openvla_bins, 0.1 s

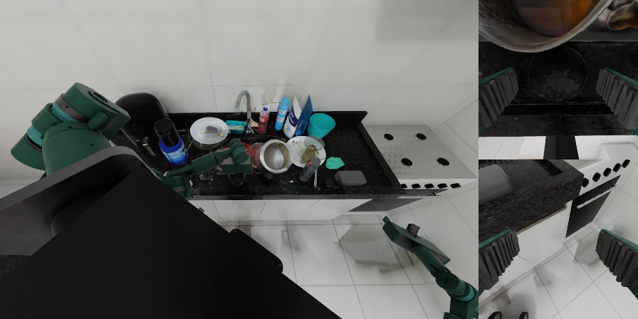R 706 294 696, 41 -16 90, 83 46 -30, 80. L -13 96 900, 2 55 84, 100 -1 -1, 80. Base. Head 34 56. Camera 846, -1 -56 -83

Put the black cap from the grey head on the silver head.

128 128 128 128 128 128 255 128 128 129 128 128 128 255 128 128 128 128 128
